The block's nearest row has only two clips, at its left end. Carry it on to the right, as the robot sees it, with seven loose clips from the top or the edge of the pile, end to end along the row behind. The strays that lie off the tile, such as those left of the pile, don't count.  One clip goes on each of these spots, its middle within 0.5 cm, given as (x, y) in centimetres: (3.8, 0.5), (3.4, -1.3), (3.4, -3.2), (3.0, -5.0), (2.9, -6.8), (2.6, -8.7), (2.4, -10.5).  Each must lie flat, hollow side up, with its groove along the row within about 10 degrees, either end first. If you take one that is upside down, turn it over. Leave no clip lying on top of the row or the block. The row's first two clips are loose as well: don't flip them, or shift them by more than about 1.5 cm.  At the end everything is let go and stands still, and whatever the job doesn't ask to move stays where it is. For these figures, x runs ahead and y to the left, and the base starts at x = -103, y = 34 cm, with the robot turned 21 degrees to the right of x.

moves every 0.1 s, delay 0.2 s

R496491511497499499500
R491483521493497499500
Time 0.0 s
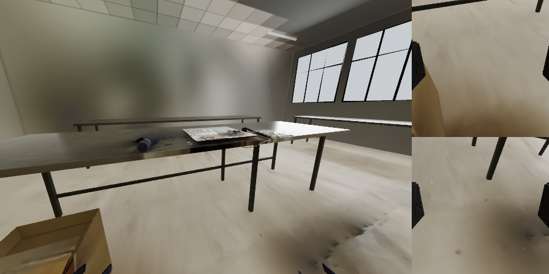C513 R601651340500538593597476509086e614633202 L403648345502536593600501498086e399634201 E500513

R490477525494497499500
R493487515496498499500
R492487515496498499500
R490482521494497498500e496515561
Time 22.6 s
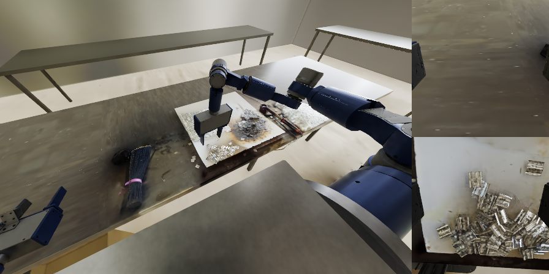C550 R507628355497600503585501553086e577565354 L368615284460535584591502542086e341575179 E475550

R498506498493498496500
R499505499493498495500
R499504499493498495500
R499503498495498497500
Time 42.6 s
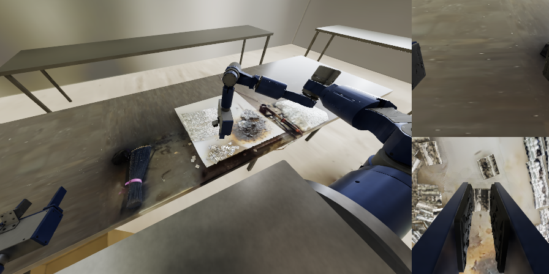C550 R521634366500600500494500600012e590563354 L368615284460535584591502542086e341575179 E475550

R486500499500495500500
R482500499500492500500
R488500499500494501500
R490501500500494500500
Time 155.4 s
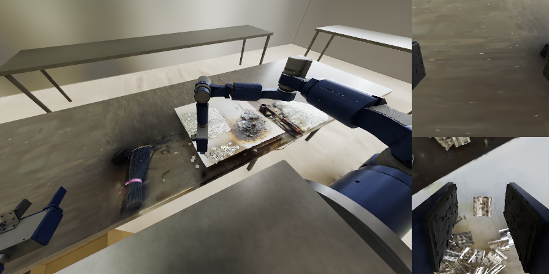C550 R497638347499600500501500600029e568556353 L368615284460535584591502542086e341575179 E475550

R500503500500500500495
R500503500
R500503500
hold
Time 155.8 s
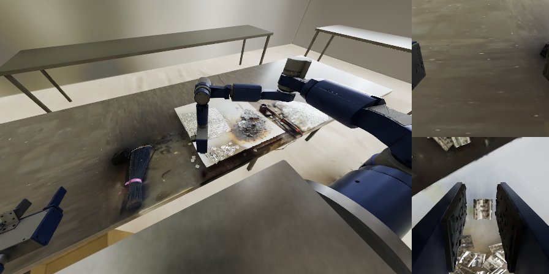C550 R497639347499600500501500600021e568556353 L368615284460535584591502542086e341575179 E475550

R500501500
R500502500
R500502500
R500502500
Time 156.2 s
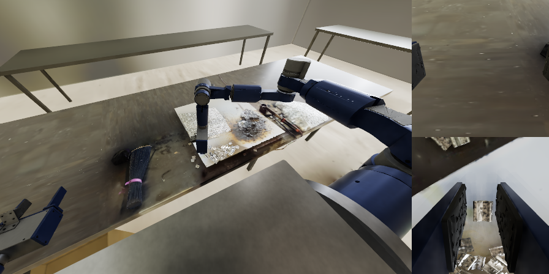C550 R497640347499600500501500600021e568557353 L368615284460535584591502542086e341575179 E475550

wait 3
R500499500
R501498500
hold
hold
R500501500
R500501500500500500495
R500500500500500500495
R500500500500500500491
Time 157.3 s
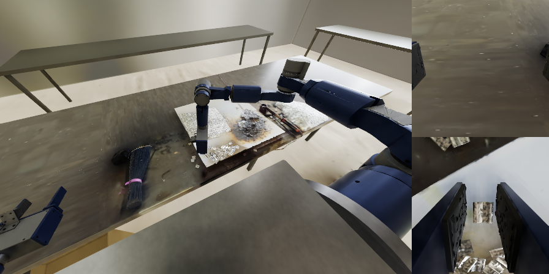C550 R497641347499600500501500600018e568557353 L368615284460535584591502542086e341575179 E475550

R500500500500500500491
R500500500500500500494
R500500500500500500495
R500500500500500500495
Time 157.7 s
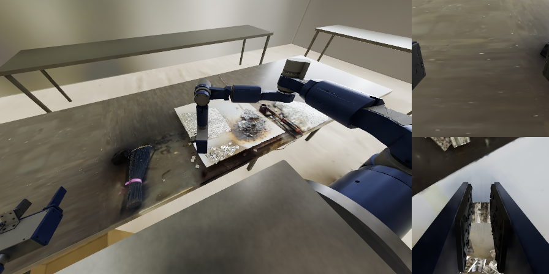C550 R497641347499600500501500600012e568557353 L368615284460535584591502542086e341575179 E475550

R500500500500500500505
hold
hold
hold
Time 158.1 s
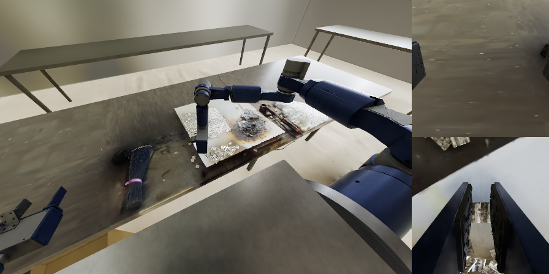C550 R497641347499600500501500600012e568557353 L368615284460535584591502542086e341575179 E475550

R500495500
R500492500
R501488501500498500500
R503485503500496500500
R512487511500495500500
R520489519500494500500
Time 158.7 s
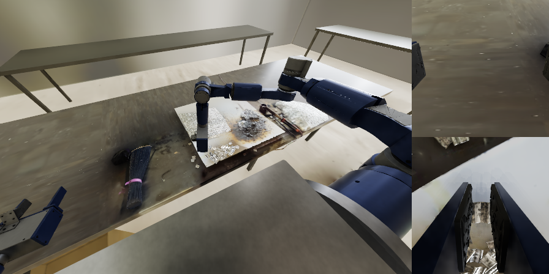C550 R498637348499600500498500600012e570555354 L368615284460535584591502542086e341575179 E475550

R524494523500495500500
R525497523500496500500
R521498519500497500500
R520499518500496500500
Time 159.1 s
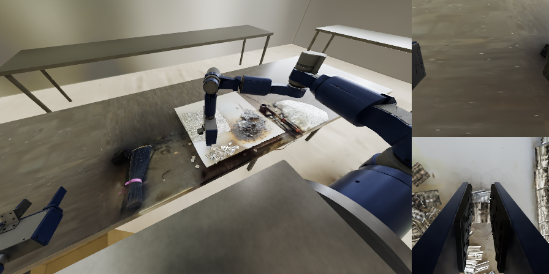C550 R507634357500600500490500599012e578553355 L368615284460535584591502542086e341575179 E475550

R523500521500495500500
R522500520500495500500
R518500518500495500500
R514500515500495500500
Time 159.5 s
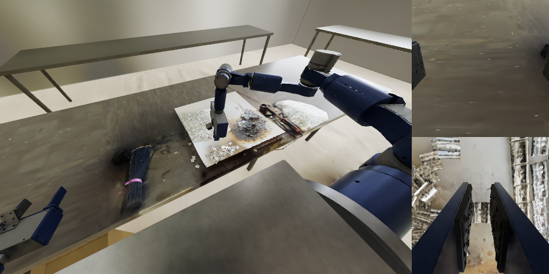C550 R516634365500600500481500598012e586552355 L368615284460535584591502542086e341575179 E475550

R513501513500495500500
R507501507500497500500
R505501506500497500500
R506501508500495500500
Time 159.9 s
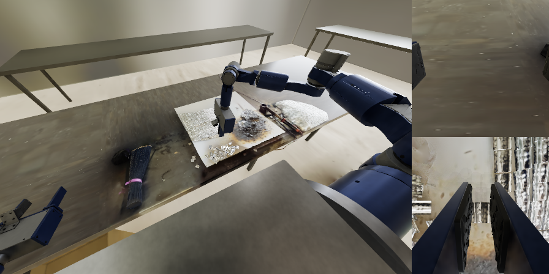C550 R522634370500600501475499597012e591552355 L368615284460535584591502542086e341575179 E475550

R503501505500497500500
R501503504500497500500
R501504504500495500500
R500503503500496500500
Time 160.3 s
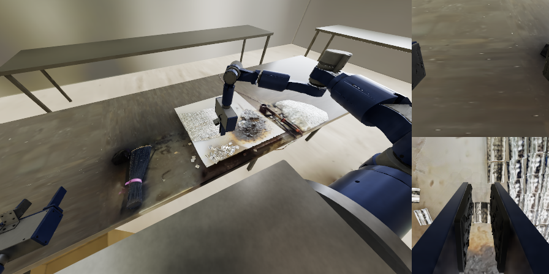C550 R523635372500600500469500595012e592552355 L368615284460535584591502542086e341575179 E475550

R499503502
R498503501
R497503501
R497503501
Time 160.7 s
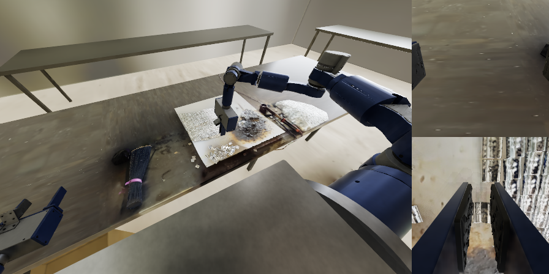C550 R523636374500600500466500594012e591553355 L368615284460535584591502542086e341575179 E475550

R497503501
R499502501
hold
hold
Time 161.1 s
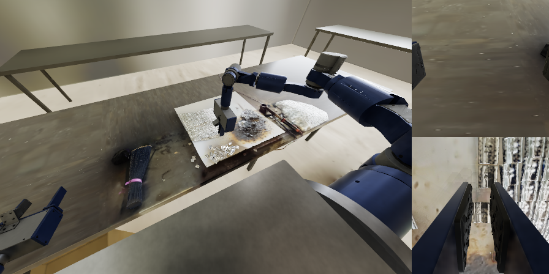C550 R522637374500600500466500594012e590554355 L368615284460535584591502542086e341575179 E475550

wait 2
R498502500
R497503501
R498502501
R498502501
R498503501
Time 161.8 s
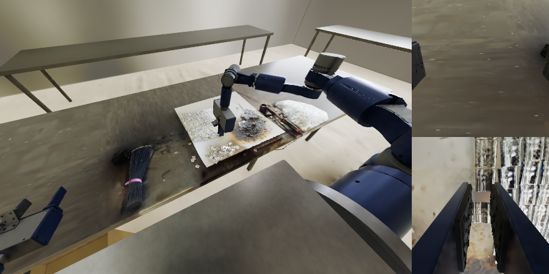C550 R521638374500600500466500594012e589554355 L368615284460535584591502542086e341575179 E475550

R498502500
R498502500
R498502500
hold
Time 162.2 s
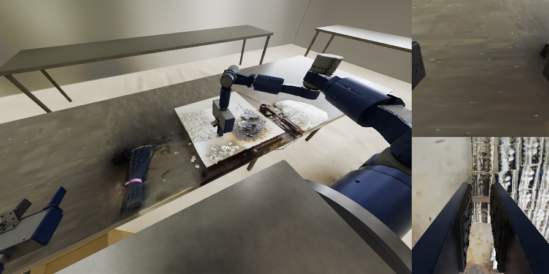C550 R520639375500600500466500594012e589555355 L368615284460535584591502542086e341575179 E475550

hold
hold
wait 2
R500500501500500500514
R500500501500500500507
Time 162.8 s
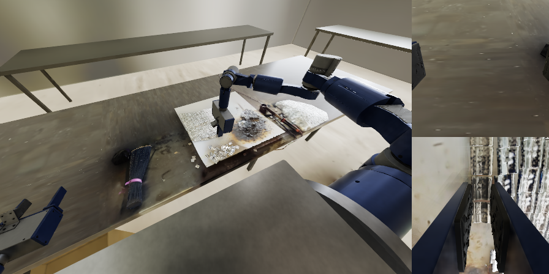C550 R520640375500600500466500594012e588555355 L368615284460535584591502542086e341575179 E475550

hold
hold
hold
hold
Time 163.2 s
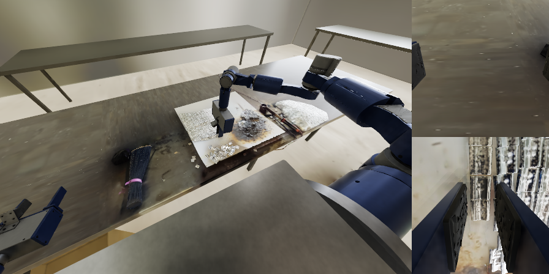C550 R520640375500600500466500594020e588555355 L368615284460535584591502542086e341575179 E475550

hold
R500496500
R500492500
R500488498500498500540
R499484498500495500540
R494484488500494500540
R489486478500494500527
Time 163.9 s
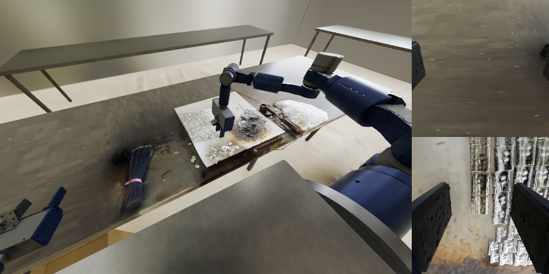C550 R520636375500600500463500593059e588553355 L368615284460535584591502542086e341575179 E475550

R486491473500495500508
R485496471500496500500
R486498474500496500500
R487499474500495500500
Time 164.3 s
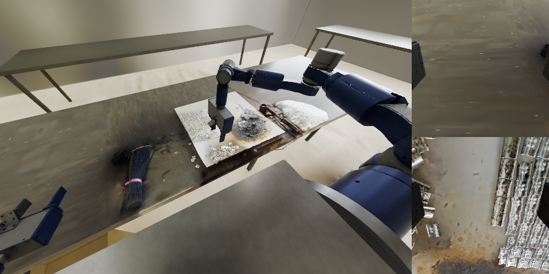C550 R514631364499600500455499590085e585551355 L368615284460535584591502542086e341575179 E475550

R485499471500494500500
R491499482500497500500
R493500485500497500500
R490501480500495500500
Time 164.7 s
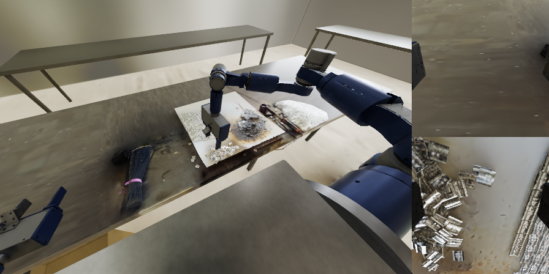C550 R509631354499600500450499586085e580552355 L368615284460535584591502543086e341575179 E475550

R493501487500496500500
R495500489500497500500
R493500486500496500500
R495501491500496500500
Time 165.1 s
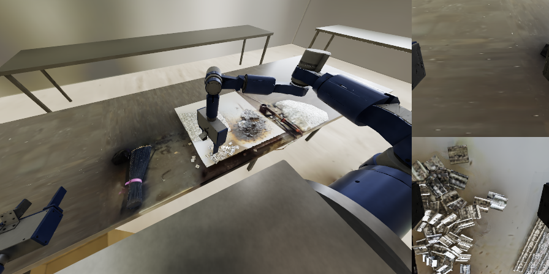C550 R506631348499600500445499584085e577552355 L368615284460535584591502542086e341575179 E475550

R496501493500496500500
R496501491500496500500
R497501492500497500500
R497502494500497500500
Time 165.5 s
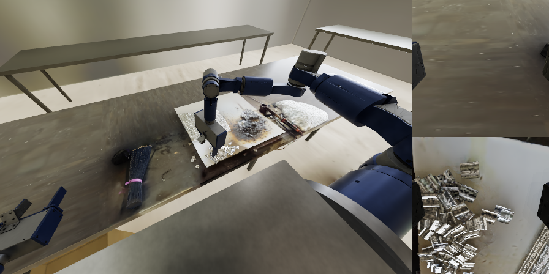C550 R504631344499600500441499581085e575552354 L368615284460535584591502542086e341575179 E475550

R497503495500496500500
R498503496500497500500
R499502497500498500500
R500503499
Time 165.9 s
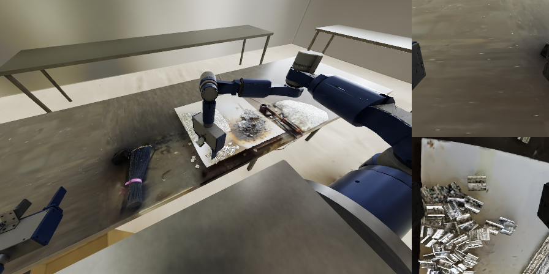C550 R502632341499600500437499578085e573553354 L368615284460535584591502542086e341575179 E475550

R500504500
R500504500
R500503499
hold
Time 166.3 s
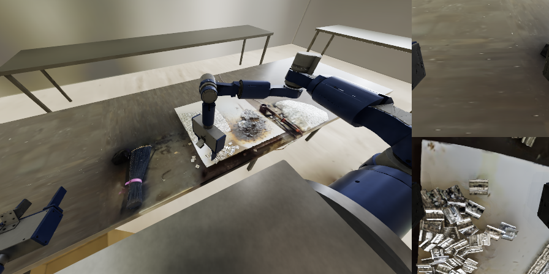C550 R502634340499600500436499577085e573554354 L368615284460535584591502542086e341575179 E475550

hold
hold
hold
R499501499496500504460
R497502497493500508460
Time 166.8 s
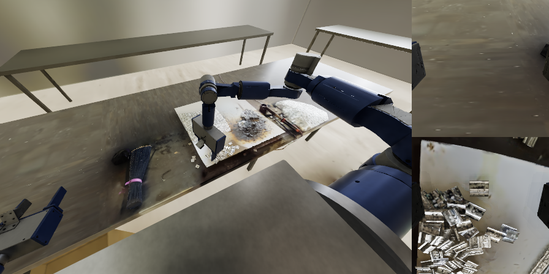C550 R502634340499600500436499576085e574554354 L368615284460535584591502542086e341575179 E475550

R498502498494500507460
R499502498494500506460
R498502497493501507469
R498503497494501508484
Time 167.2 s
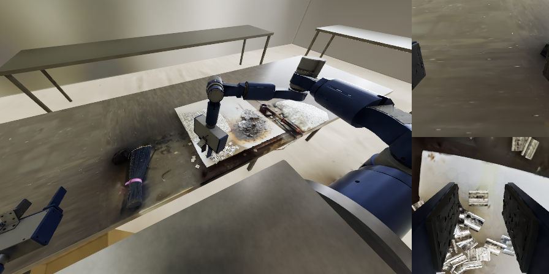C550 R501635339489599491435499576016e581558355 L368615284460535584591502542086e341575179 E475550

R498503497493500509500
R499504498491500510500
R500503499494501506500
R501503500
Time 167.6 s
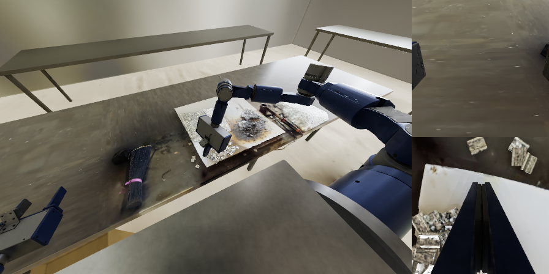C550 R500636338477596482435499576000e588561354 L368615284460535584591502542086e341575179 E475550

R500503500
R500503500
R500503500
R500502500
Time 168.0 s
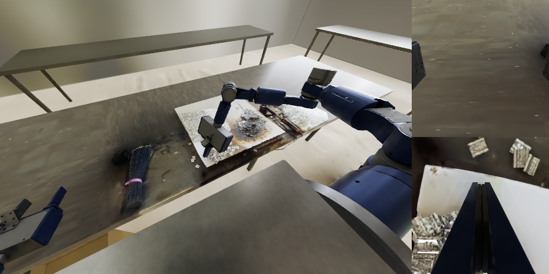C550 R500638338474594478436500577000e592564354 L368615284460535584591502542086e341575179 E475550

R500501500
R500501500
R500502500
hold
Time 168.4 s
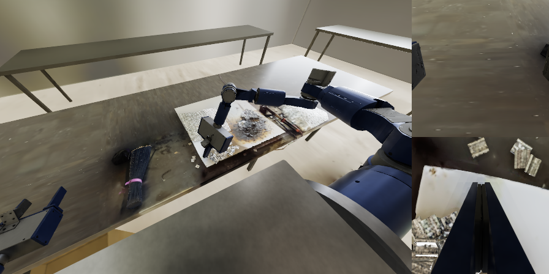C550 R500638338473594478436500576000e592564354 L368615284460535584591502542086e341575179 E475550

R500502500
hold
R500502500
hold
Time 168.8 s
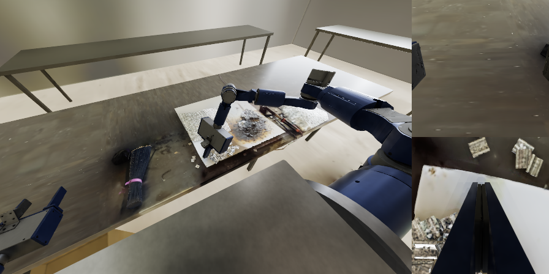C550 R500639338473594478435500576000e592565354 L368615284460535584591502542086e341575179 E475550

R500502500
R500502500
R500500500
hold
R500500500
R500499500
R501498500
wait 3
R501500501500505500500
R501500502500510500500
R501501503500512500500
R502501503500514500500
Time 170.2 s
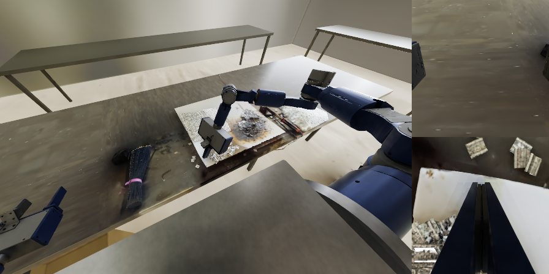C550 R500639338472594480441500581000e593565354 L368615284460535584591502542086e341575179 E475550

R503501504500515500500
R502500504500514500500
R502500504500513500500
R502501504501512500500
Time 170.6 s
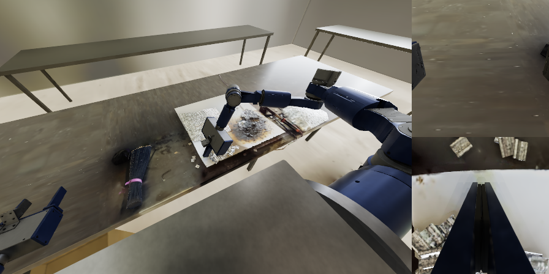C550 R500639340468594486461500592000e596564353 L368615284460535584591502542086e341575179 E475550

R502501503501507500500
R502500502
hold
hold
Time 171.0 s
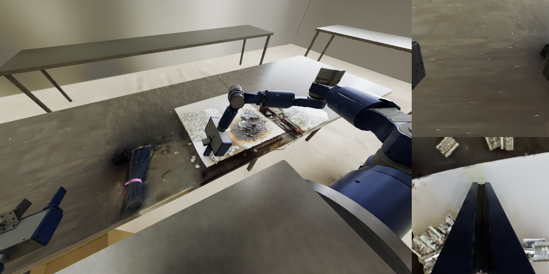C550 R501639341466594491471499596000e598563353 L368615284460535584591502542086e341575179 E475550

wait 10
R500496500
R500492500
R500488500500500500540
R499484500500500500540
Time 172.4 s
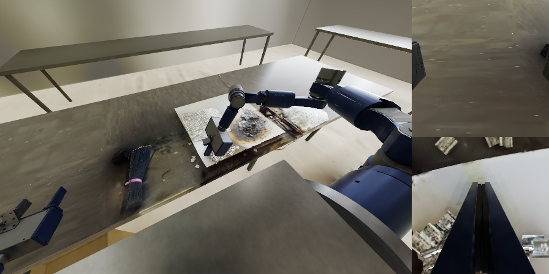C550 R502639341467594491471499596000e598562353 L368615284460535584591502542086e341575179 E475550

R501478507500500500540
R503473513500500500540
R505477521500500501530
R506482528500500501511
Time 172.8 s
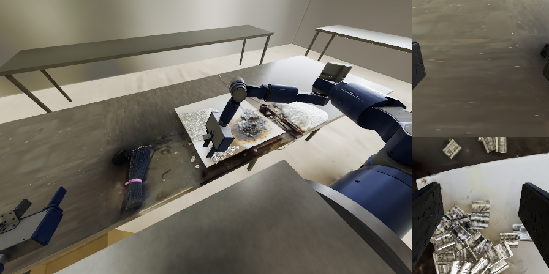C550 R502631342467594490471500596065e599559353 L368615284460535584591502542086e341575179 E475550

R505489519
R503491516
R504491519
R503493515
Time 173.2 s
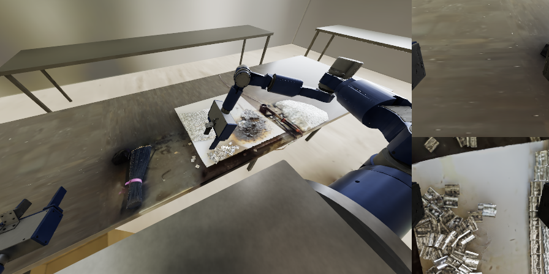C550 R505624352467594490470500596085e601556353 L368615284460535584591502542086e341575179 E475550

R503495511
R502495511
R502495510
R501496507
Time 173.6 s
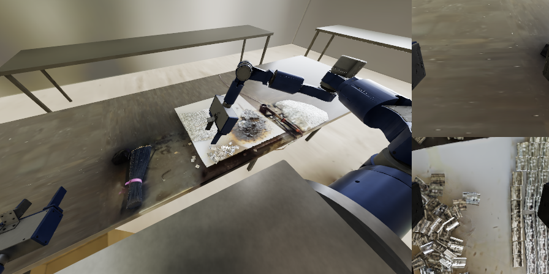C550 R506622358467594491471499596085e602555353 L368615284460535584591502542086e341575179 E475550

R501497505
R501497505
R500497505
R500498504
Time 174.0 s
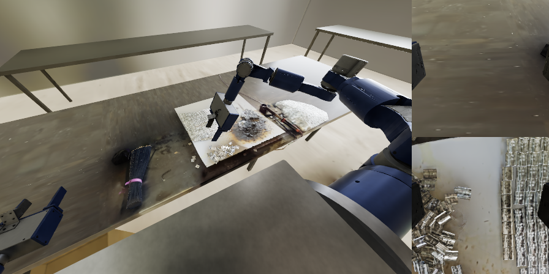C550 R507621361467594491471499596085e602555353 L368615284460535584591502542086e341575179 E475550

R501498504
R501497504
R500498502
hold
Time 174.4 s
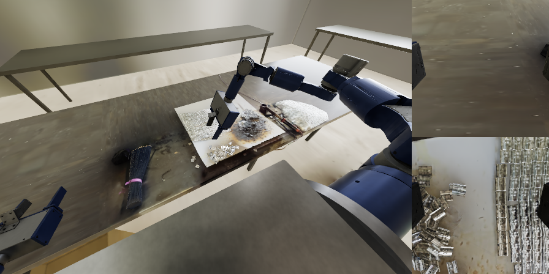C550 R508620363467594491471499596085e602555353 L368615284460535584591502542086e341575179 E475550

hold
hold
hold
hold
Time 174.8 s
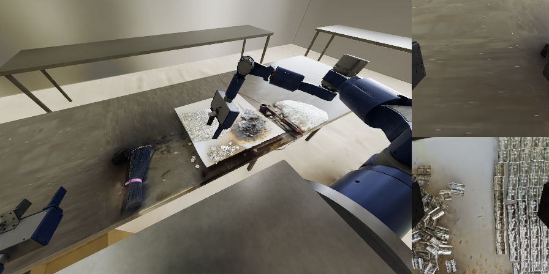C550 R508620363467594491471499596085e602555353 L368615284460535584591502542086e341575179 E475550

hold
hold
hold
hold
